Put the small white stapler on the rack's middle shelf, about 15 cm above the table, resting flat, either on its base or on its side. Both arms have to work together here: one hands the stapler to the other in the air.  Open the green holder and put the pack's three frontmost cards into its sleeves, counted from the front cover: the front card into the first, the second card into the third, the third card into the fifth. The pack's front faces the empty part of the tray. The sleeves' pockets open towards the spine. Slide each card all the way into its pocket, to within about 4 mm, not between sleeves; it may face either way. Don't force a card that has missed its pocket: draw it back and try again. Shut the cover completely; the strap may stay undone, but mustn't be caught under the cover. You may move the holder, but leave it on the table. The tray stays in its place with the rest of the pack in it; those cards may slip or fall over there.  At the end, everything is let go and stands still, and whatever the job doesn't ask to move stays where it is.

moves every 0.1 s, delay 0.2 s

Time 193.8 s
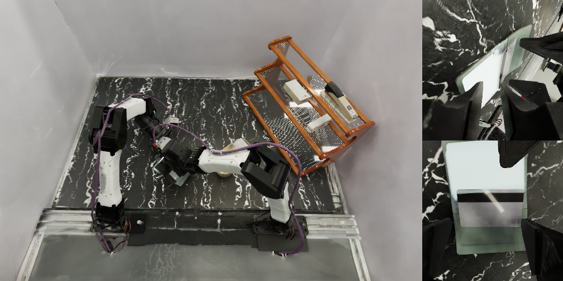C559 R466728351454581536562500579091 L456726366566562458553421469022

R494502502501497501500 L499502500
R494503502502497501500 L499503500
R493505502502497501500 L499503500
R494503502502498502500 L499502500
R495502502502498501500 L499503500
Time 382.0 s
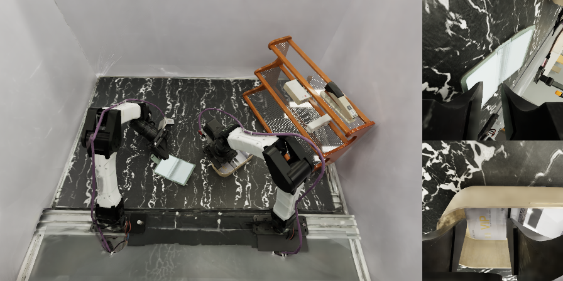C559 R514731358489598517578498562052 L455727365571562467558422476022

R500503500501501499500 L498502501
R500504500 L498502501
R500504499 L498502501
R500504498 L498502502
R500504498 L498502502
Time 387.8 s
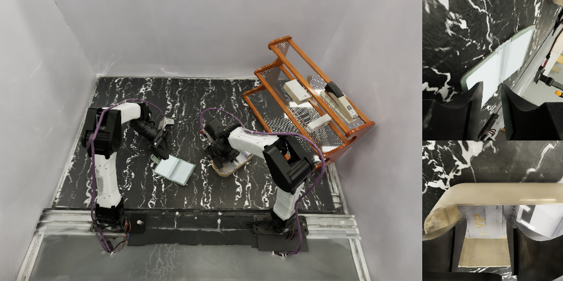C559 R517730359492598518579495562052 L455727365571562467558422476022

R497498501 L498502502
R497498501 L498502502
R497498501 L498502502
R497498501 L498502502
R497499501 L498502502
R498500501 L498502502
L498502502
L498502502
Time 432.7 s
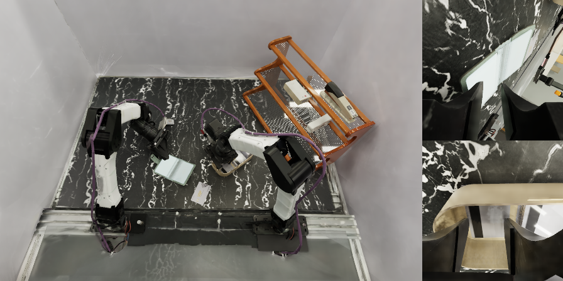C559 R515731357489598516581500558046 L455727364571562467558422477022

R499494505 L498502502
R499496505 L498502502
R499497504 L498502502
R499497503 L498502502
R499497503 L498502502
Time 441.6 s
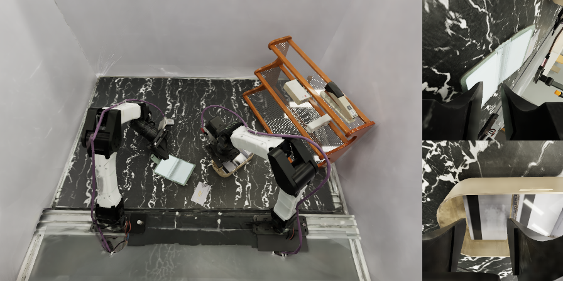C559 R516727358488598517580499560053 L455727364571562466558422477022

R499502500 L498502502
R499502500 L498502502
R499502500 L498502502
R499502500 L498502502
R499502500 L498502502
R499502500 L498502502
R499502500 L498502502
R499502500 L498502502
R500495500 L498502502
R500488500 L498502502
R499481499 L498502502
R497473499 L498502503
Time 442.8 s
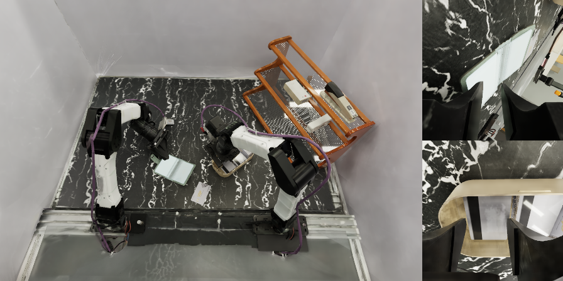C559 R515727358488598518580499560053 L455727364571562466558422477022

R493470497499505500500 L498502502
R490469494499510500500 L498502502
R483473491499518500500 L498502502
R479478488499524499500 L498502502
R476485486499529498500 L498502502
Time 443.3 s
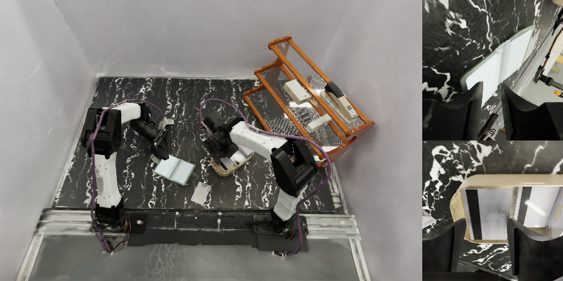C559 R511718359487597519583501556053 L455727364571562466558422477022

R476493486498532497500 L498502502
R474502486497534496500 L498502502
R474509486497535495500 L498502502
R472511486497536495500 L498502502
R471511486498536495500 L498502502
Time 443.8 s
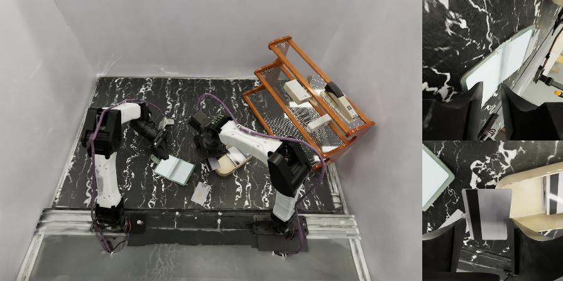C559 R497714354492597522597502525053 L455727364571562466558422477022

R472512487499536495500 L498502502
R474514488500535495500 L498502502
R487512492500528494500 L498502502
R491514494500526494500 L498502502
R495514496500523494500 L498502502
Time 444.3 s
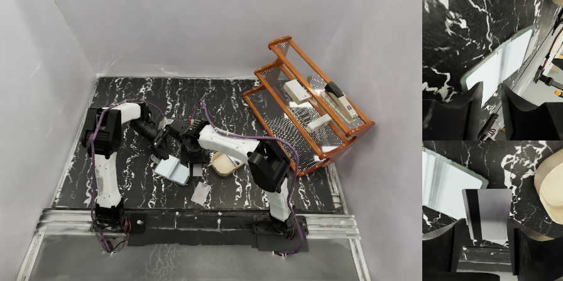C559 R484717349499598522600503493053 L455727364571562466558422477022

R494515496500522494500 L498502502
R497513495500516494500 L498502502
R500512495500514494500 L498502502
R502511497501512494500 L498502502
R502511498501512494500 L498502502
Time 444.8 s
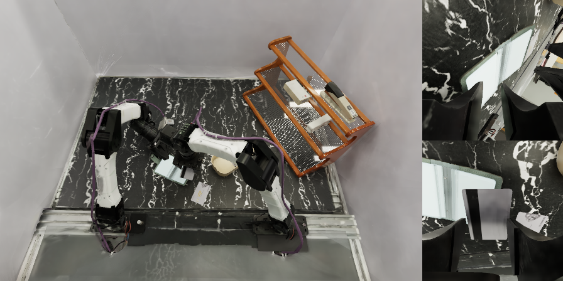C559 R479721348504598520596502472053 L455727364571562466558422477022

R501512498501511494500 L498502502
R502513497501510494500 L498502502
R502512497501510494500 L498502502
R503511497501509494500 L498502502
R504509498501507494500 L498502502
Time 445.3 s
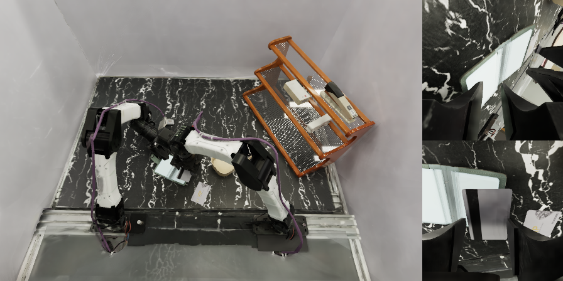C559 R477724347506598520592502462053 L455727364571562466558422477022

R506507499501504493500 L498502502
R508506500501503493500 L498502502
R508505500501502493500 L498502502
R509506499500502493500 L498502502
R509506499500501493500 L498502502
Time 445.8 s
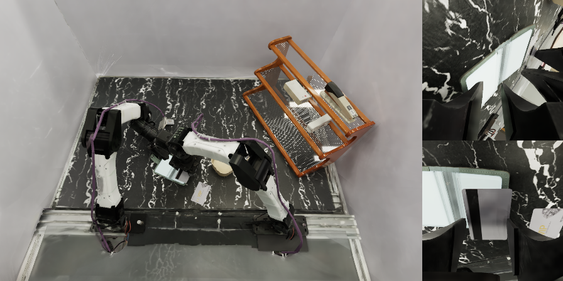C559 R476725347506598520590503457053 L455727364571562466558422477022

R508505498500501494500 L498502502
R507503498500500496500 L498502502
R504500499 L498502502
L498502502
L498502502
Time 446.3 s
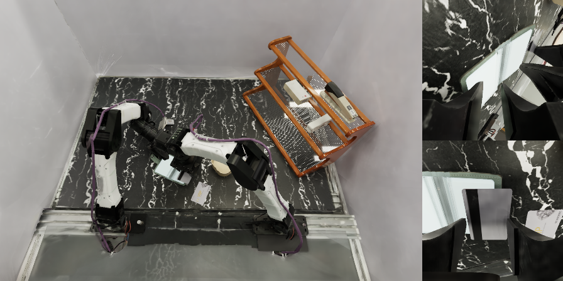C559 R478726347512597520590497457053 L455727364571562466558422477022

L498502502
L498502502
R500501500499501498500 L498502502
R499502500498501495500 L498502502
R499504500497501493500 L498502502
R501507498496501491500 L498502502
R505508496496501491500 L498502502
R506506495496501492500 L498502502
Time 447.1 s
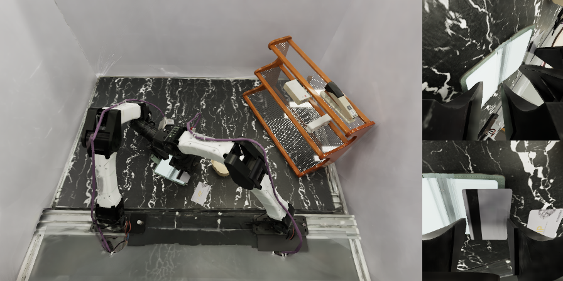C559 R477726348516597518590493456053 L455727364571562466558422477022

R505504496498501495500 L498502502
R504504497499501497500 L498502502
R503504497 L498502502
R503504497 L498502502
R503504497 L498502502
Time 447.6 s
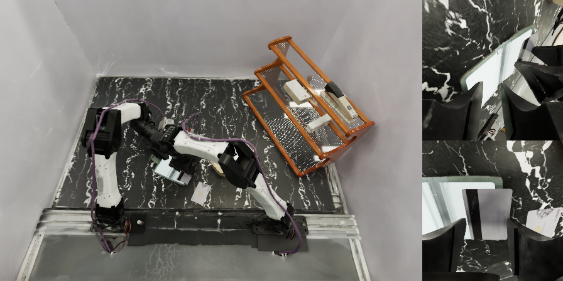C559 R477728347521596516589488455053 L455727364571562466558422477022

R503504498 L498502502
R503503498 L498502502
R503504498 L498502503
R503503498 L498502502
R503503498 L498502502
R503503498 L498502502
R503503498 L498502502
R503503498 L498502503
R502502499 L498502502
R501501499 L498502502
L498502502
L498502502
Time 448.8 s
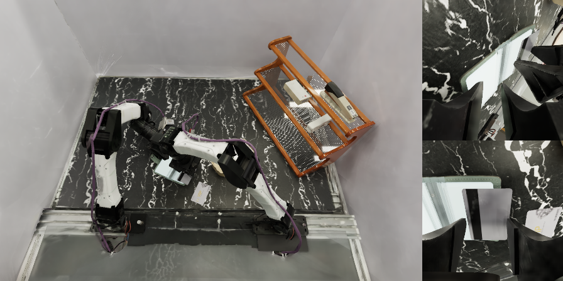C559 R478728347522596516588487455053 L455727364571562466558422477022

R501501499 L498502503
L498502503
L498502502
L498502502
R501502500 L498502502
R501502500 L498502502
R501503500499500499500 L498502502
R501503500 L498502503
R501503500 L498502503
R501503500 L498502502
R501503500 L498502502
R501503500 L498502502
R501503500 L498502502
R501503500 L498502503
R501503500 L498502503
R501503500 L498502502
R501503500 L498502502
R501503500 L498502502
R501503500 L498502502
R501503500 L498502502
R501503500 L498502502
R501500500499500500539 L498502503
R501497500499500500539 L498502502
R499492501500500500530 L498502502
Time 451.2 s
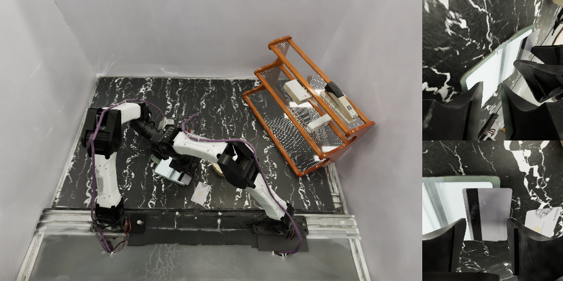C559 R478728346523596515588485455061 L455727364571562466558422477022

R494489503501500503500 L498502502
R493486504503493505500 L498502502
R494483504505487507500 L498502503
R495482504507480509500 L498502503
R496481503508475510500 L498502502
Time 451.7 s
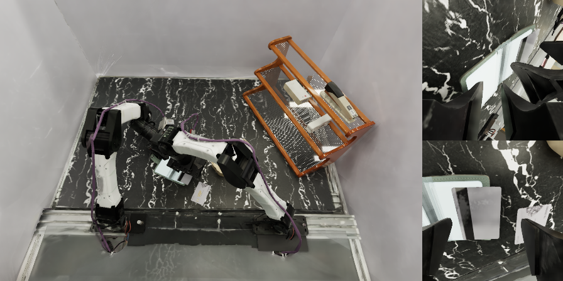C559 R480727346527595514589482458091 L455727364571562466558422477022

R496479501509471510500 L498502502
R494478502510470511500 L498502502
R491477503511469512500 L498502503
R490476505511469513500 L498502502
R488475506511469514500 L498502502
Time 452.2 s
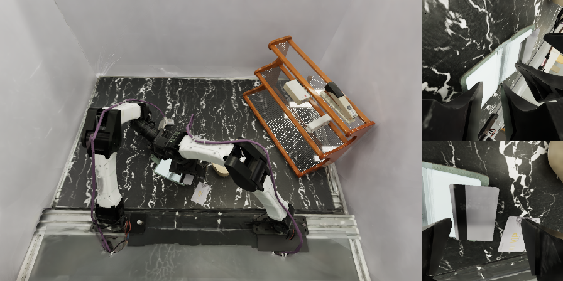C559 R483727344517595524598486484091 L455727364571562466558422477022

R487474507511469515500 L498502503
R485473507512469516500 L498502502
R483473507512469516500 L498502502
R481474507512468517500 L498502502
R478474508512468518500 L498502502
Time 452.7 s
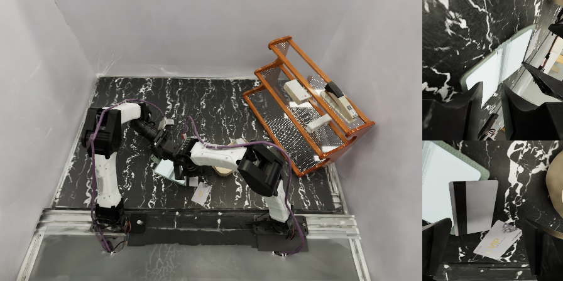C559 R487727343504595532598490516091 L455727364571562466558422477022

R476474507512468520500 L498502503
R476475506511468520500 L498502503
R474475508511469521500 L498502503
R471473509512469522500 L498502502
R470472510512469523500 L498502502
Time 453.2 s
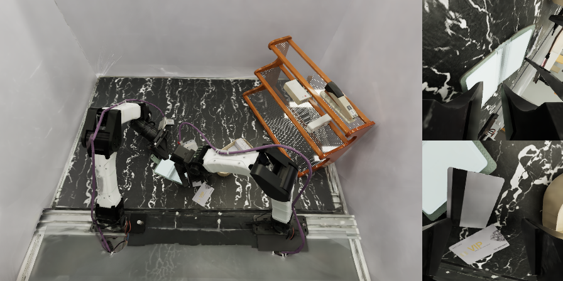C559 R490729341486593534585494552091 L455727364571562466558422477022

R471471511512469523500 L498502502
R471470512512469523500 L498502503
R471469512512469523500 L498502503
R471469511513468523500 L498502502
R473470509513468523500 L498502503
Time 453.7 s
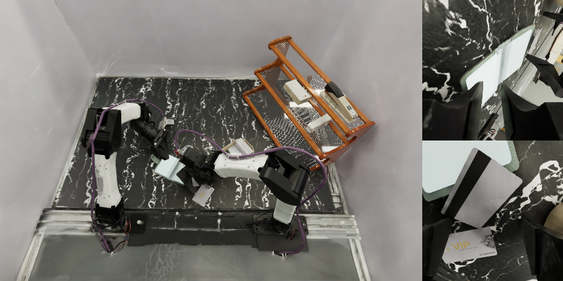C559 R490731341469591530567498575091 L455727364571562466558422477022

R474470509511476520500 L498502502
R475470509509483518500 L498502503
R475470510508490516500 L498502502
R477471510507494516500 L498502503
R477471510507496515500 L498502503
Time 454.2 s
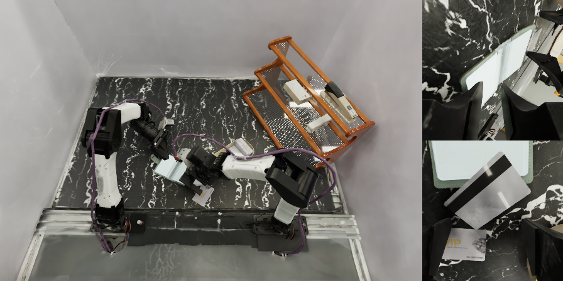C559 R489731341457587524547499588091 L455727364571562466558422477022

R478471510506496515500 L498502503
R479471510506497514500 L498502502
R482475509506498512500 L498502502
R486483507504499509500 L498502502
R491493504502500505500 L498502503
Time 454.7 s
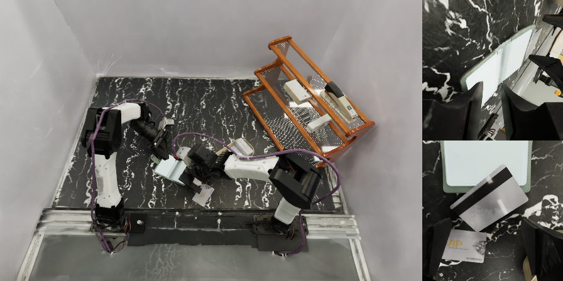C559 R485726343448582526544500590091 L455727364571562466558422477022

R496500502 L498502503
R499502501 L498502503
R501503500 L498502502
R502504500 L498502502
R502504499 L498502502
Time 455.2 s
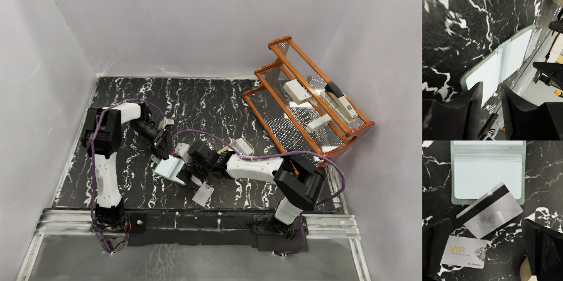C559 R482723344444578527543500590091 L455727364571562466558422477022

R502504499 L498502502
R502504499 L498502503
R502504500 L498502502
R502503499 L498502502
R502503499 L498502502
R502502501497506498474 L498502503
R502501502495512498474 L498502502
R501499503493516498482 L498502503
R500494505492519498500 L498502503
R497489506492520499500 L498502503
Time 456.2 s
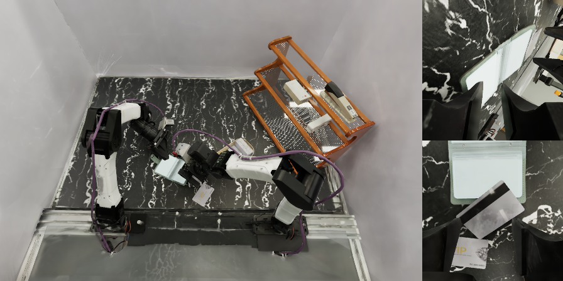C559 R484725344447580527549503587066 L455727364571562466558422477022

R497488506492521499500 L498502502
R499490506492522498500 L498502502
R501492505492522497500 L498502503
R501493505492522497500 L498502503
R502492505492522497500 L498502502
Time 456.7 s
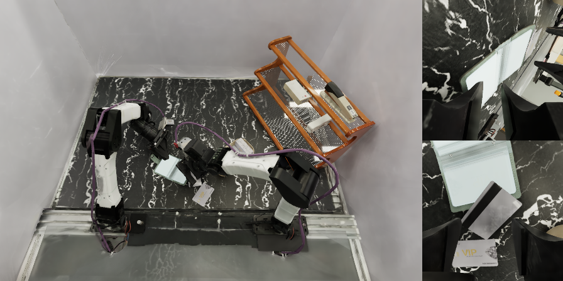C559 R483723345454583531568510572066 L455727364571562466558422477022

R502494505492522497500 L498502503
R502495505492522497500 L498502503
R503497506492522497500 L498502502
R504499507492522497500 L498502503
R504500508492522497500 L498502502
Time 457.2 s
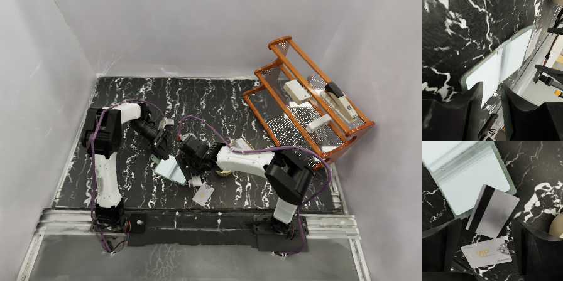C559 R482723346463587532583515553066 L455727364571562466558422477022

R504500508492522497500 L498502503
R503501507493521497500 L498502502
R503502507494520497500 L498502503
R504500505496515497500 L498502503
R504498505498510497500 L498502503
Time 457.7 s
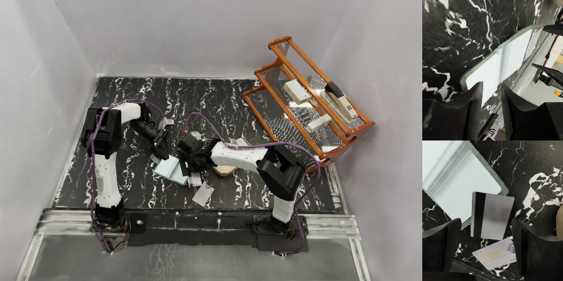C559 R483725348472591530594518530066 L455727364571562466558422477022

R503495504499506498500 L498502503
R502493504501504498500 L498502503
R501493504501503498500 L498502502
R502494504 L498502502
R501495504 L498502503
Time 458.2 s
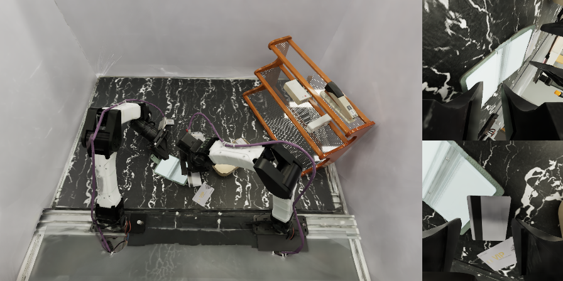C559 R483726348476592530596518522066 L455727364571562466558422477022

R502498502 L498502502
R503500500 L498502502
L498502503
L498502503
L498502502
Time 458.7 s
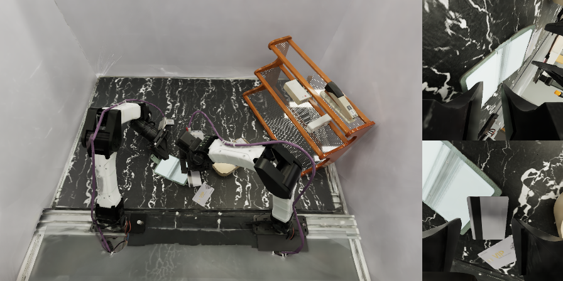C559 R484725349478593531596516521066 L455727364571562466558422477022

L498502503
L498502503
L498502503
L498502502
L498502503
L498502503
R498502501 L498502503
R497505502 L498502503
R496507503501500501500 L498502503
R495508504 L498502503
R495507504 L498502502
R496507503 L498502502
R497507503 L498502503
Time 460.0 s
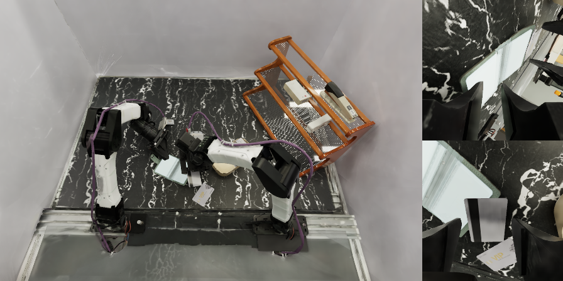C559 R483727349479593531597515521066 L455727364571562466558422477022

R498507502 L498502503
R499508502 L498502502
R499509501 L498502503
R500508501 L498502503
R500507500 L498502503
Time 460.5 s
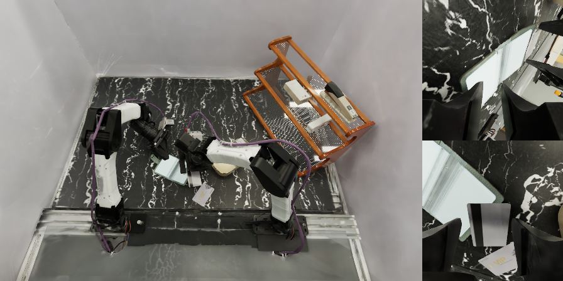C559 R482728350478592531596516521066 L455727364571562466558422477022

R501506500 L498502503
R501506500 L498502502
R502506500 L498502503
R502506499 L498502503
R502506499 L498502503
R503505499 L498502503
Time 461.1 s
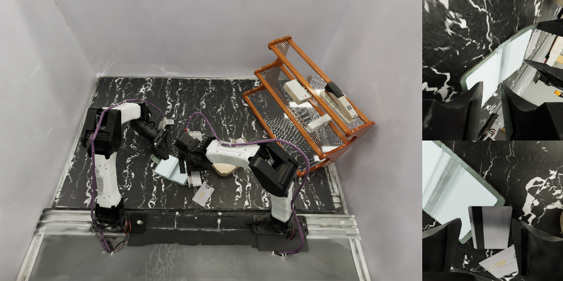C559 R482728350477592532596517521066 L455727364571562466558422477022

R502503499 L498502502
L498502503
L498502503
L498502503
L498502502
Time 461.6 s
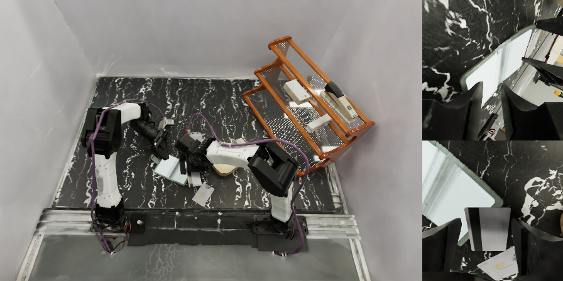C559 R482730350478592532596516521066 L455727364571562466558422477022

R500499500500500501483 L498502503
R500500500500500500483 L498502503
R500499500500500501487 L498502503
R502500499 L498502502
R502500499 L498502503
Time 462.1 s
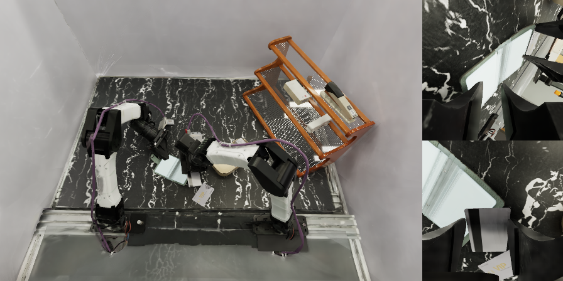C559 R482729350477592532596517521053 L455727364571562466558422477022

R502500499 L498502503
R502500499500500499506 L498502503
R502500499 L498502503
R502500499 L498502503
L498502502
L498502503
R502500499 L498502503
L498502503
L498502503
L498502503
L498502503
L498502502
L498502502
L498502503
L498502503
L498502503
R501495499 L498502503
R501490499 L498502502
R501486500 L498502502
R499483500 L498502503
R496482502499504500500 L498502503
R491481504498509500500 L498502503
R486479507498513500500 L498502503
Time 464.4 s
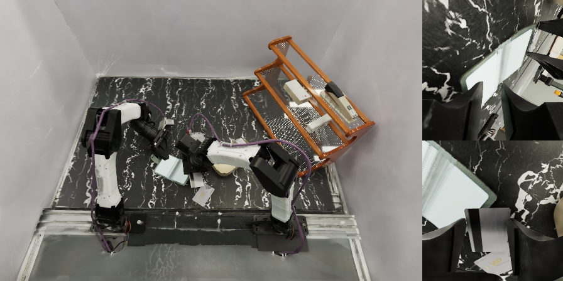C559 R486729349482594530597512520053 L455727364571562466558422477022

R484483508498517500500 L498502503
R487491506497519498500 L498502503
R491498503495520495500 L498502503
R491499501495520495500 L498502503
R489498501495519496500 L498502503
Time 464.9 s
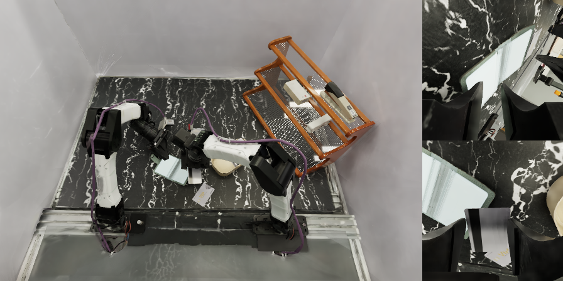C559 R485724351492595531600508502053 L455727364571562466558422477022

R489499501496520496500 L498502503
R490501500495520495500 L498502503
R490504500495520495500 L498502503
R490506499495520495500 L498502503
R492507498495520495500 L498502503
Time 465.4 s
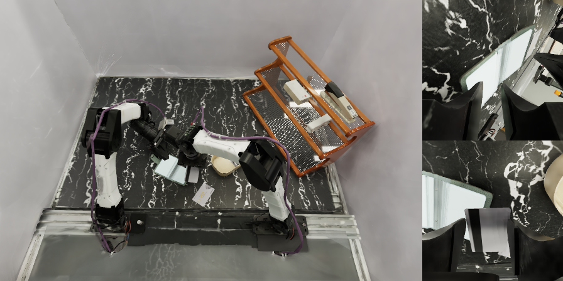C559 R483723352506596526598500479053 L455727364571562466558422477022

R491508498496520495500 L498502503
R492508498497517496500 L498502503
R492509498497513497500 L498502503
R493507498498509498500 L498502503
R492504499499506500500 L498502503
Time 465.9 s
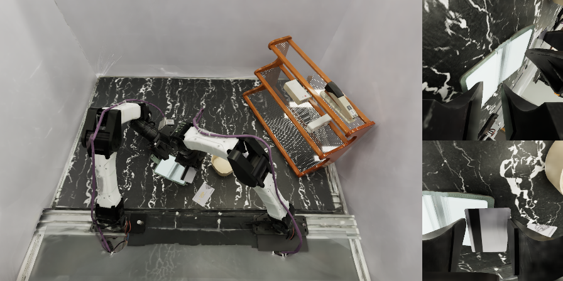C559 R483727352517597519591491460053 L455727364571562466558422477022

R491502499500504501500 L498502503
R491501500 L498502503
R490501500 L498502503
R490501500 L498502503
R491501500 L498502503
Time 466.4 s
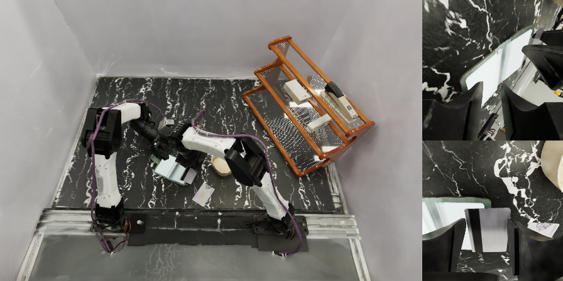C559 R483727352520596518589490456053 L455727364571562466558422477022

R495502499 L498502503
R498501499 L498502503
L498502503
L498502503
L498502503
